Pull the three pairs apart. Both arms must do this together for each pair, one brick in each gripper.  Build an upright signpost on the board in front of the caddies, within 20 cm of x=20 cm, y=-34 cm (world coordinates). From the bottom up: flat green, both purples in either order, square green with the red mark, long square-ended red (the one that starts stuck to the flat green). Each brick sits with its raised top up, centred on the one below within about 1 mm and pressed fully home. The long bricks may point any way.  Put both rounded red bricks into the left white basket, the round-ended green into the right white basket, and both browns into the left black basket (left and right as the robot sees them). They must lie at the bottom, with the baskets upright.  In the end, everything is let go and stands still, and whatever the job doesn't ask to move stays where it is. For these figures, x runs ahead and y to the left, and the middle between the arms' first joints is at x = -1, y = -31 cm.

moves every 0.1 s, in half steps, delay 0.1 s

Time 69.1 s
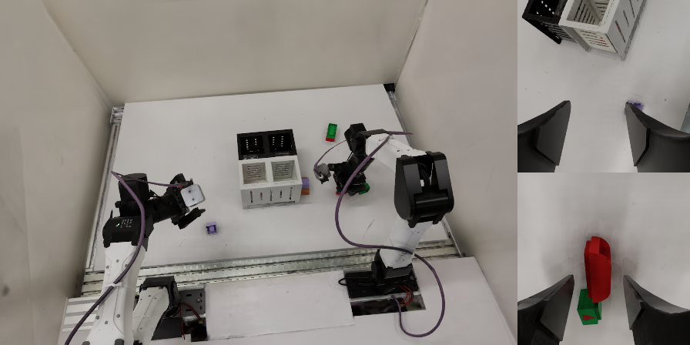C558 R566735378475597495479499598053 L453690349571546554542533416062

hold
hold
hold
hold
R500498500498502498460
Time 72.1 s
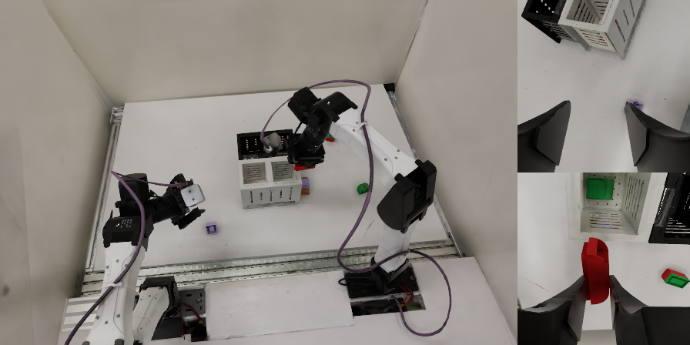C558 R526693377473596506484490598023 L453690348571546554543533416062

R418490505516510499490
R423490510516508501490
R423496512516508501490
R423496516518510503490
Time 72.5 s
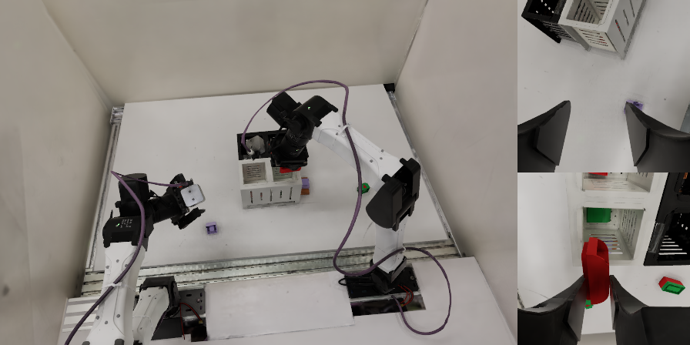C558 R515693375474596508486488598023 L453690348571546554543533416062

R413492517522510503490
R421492514520508505490
R429498512518508505490
R443498517518508505490
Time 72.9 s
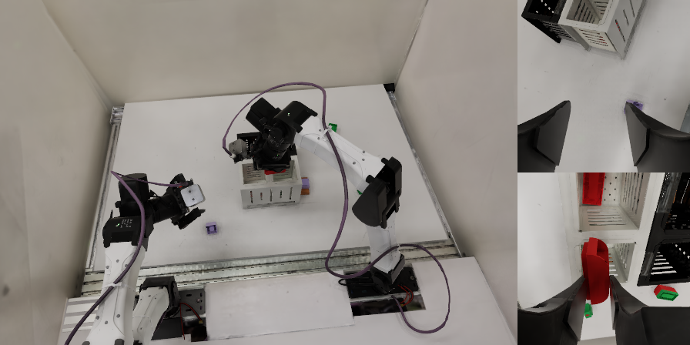C558 R504694374475596512487485598023 L453690348571546554543533416062

R449498519518508505490
R449498517518506505490
R455496516516504505490
R459492516516504505490
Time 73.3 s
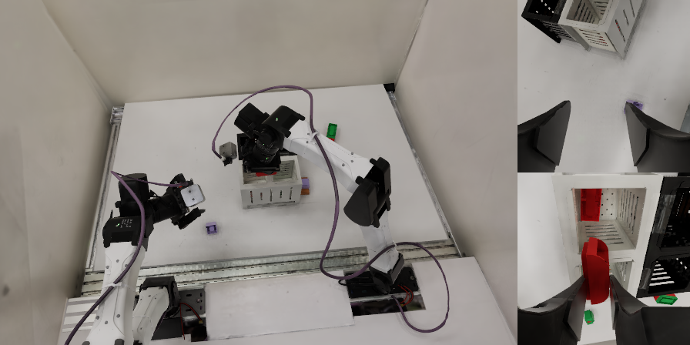C558 R498697374476596515490482598023 L453690348571546554543533416062

R465490516516504507490
R467490516514504507490
R467490514514502507490
R465492514514502505490
